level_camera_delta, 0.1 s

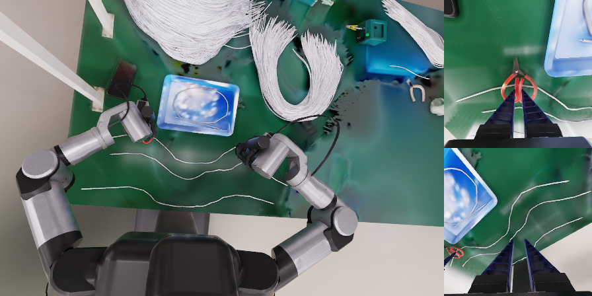R 269 949 -18, -1 100 0, 73 0 -69, 26. L -119 1090 90, 1 100 0, 99 -1 -14, 16. Camera 1126, 20 98 3, 98 -20 0

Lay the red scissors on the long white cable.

R500500500500500500501 L499506500500499500484
